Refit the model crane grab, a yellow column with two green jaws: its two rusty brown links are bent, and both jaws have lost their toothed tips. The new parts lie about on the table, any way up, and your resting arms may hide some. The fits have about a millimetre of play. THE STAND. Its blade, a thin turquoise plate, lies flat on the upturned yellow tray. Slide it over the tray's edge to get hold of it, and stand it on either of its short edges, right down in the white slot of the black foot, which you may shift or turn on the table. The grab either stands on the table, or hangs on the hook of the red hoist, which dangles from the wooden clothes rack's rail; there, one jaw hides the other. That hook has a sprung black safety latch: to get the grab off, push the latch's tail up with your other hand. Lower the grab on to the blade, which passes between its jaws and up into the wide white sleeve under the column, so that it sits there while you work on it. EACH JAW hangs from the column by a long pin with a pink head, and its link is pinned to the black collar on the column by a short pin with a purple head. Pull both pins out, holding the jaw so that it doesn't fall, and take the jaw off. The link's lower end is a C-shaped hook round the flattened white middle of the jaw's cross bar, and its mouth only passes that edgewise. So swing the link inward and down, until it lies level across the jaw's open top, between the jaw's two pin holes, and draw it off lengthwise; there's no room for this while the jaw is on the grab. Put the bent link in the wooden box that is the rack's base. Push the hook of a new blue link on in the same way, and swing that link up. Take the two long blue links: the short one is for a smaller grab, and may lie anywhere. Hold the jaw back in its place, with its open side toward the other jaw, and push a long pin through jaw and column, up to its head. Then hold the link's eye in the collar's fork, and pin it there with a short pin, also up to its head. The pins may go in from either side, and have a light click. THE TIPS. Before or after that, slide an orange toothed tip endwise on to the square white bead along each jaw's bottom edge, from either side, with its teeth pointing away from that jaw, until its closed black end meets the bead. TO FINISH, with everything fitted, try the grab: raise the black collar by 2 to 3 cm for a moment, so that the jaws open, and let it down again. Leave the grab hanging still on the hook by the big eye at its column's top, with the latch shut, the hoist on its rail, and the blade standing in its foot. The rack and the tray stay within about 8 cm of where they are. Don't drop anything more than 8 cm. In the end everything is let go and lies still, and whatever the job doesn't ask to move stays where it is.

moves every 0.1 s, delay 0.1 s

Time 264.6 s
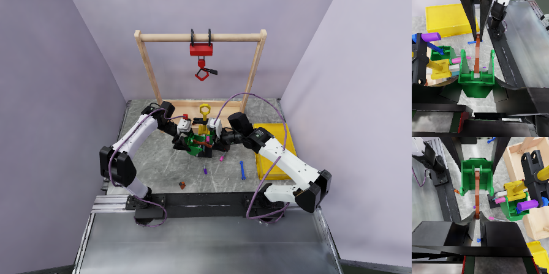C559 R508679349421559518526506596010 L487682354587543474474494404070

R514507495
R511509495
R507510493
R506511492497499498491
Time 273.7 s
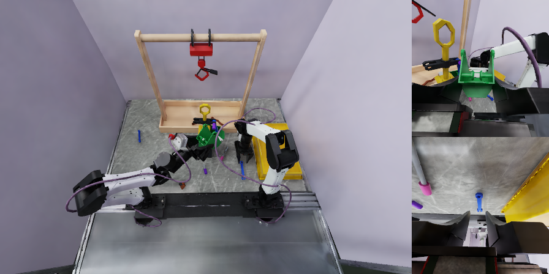C559 R555731352499598479600502502041 L504664350572471563557473423070

R503498495 L500502500
R502499497 L500502500
L500502500
L500502500
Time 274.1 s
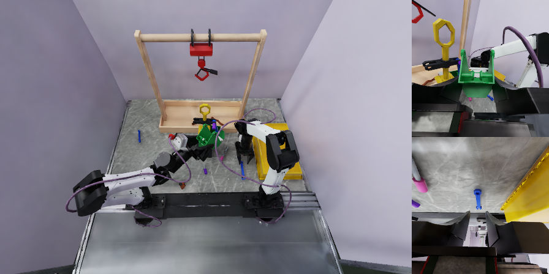C559 R555730350500597477600500502041 L504664350572471563557473423070

hold
hold
hold
hold
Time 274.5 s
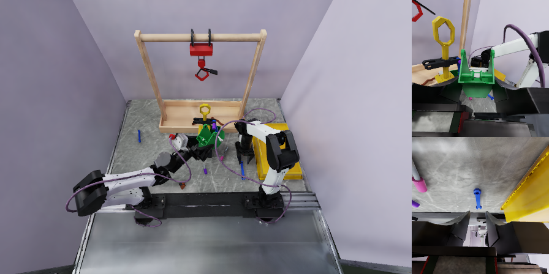C559 R556730350500597477600500502041 L504665350572473563557473423070

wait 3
R499509501501500501500
R499517502502499501500
R499517502
R498518503
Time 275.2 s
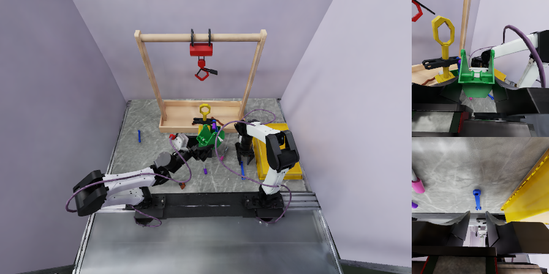C559 R556732349500597476600500502041 L504665350572473563558473423070

R498518505
R498519503
R499518502
R499518502499499500500
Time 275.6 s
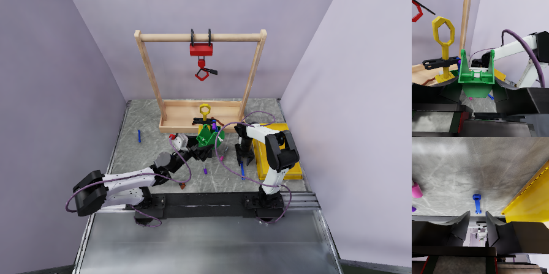C559 R556735349500598479600501502041 L504665350572473563557473423070

R499518502
R499518501
R499518500
R500514500
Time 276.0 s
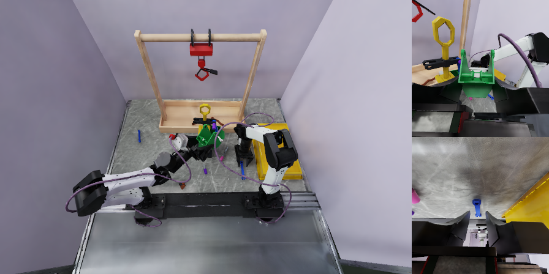C559 R556738349500598478600501502041 L504665350572473563557473423070

R499511501
R499509502
R500508501
R500508501
